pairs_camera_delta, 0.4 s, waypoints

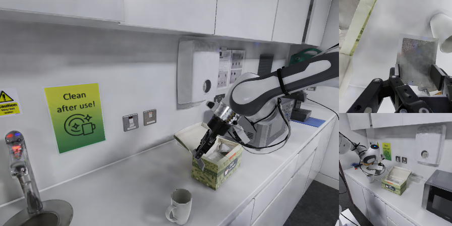R 107 157 671, -52 82 26, -22 16 -96, 52. Camera 552, 0 -95 -31

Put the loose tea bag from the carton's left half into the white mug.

position x=-67 y=+40 z=-100 rotation rx=+7.2 ry=-26.7 rz=+9.7 grip=-14
